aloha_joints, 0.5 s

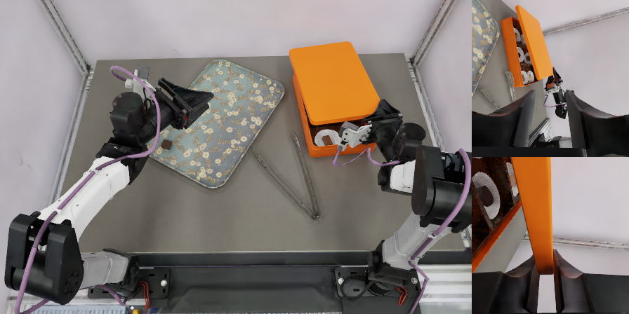R joints -12 97 28 63 -24 -93, 436 -362 151, 97 20 -13, 13 1 99, 17. L joints -15 73 46 20 25 -69, 361 102 290, 76 -64 -11, -12 -30 95, 44. Camera -166 6 951, 49 3 -87, 0 -100 -4
[-0.270, 1.271, 0.806, 0.357, 0.431, -1.213, 0.47, -0.214, 1.698, 0.484, 1.091, -0.411, -1.616, 0.18]

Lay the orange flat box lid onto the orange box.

[-0.235, 1.273, 0.795, 0.273, 0.432, -1.138, 0.48, -0.201, 1.751, 0.462, 1.183, -0.386, -1.653, 0.00]
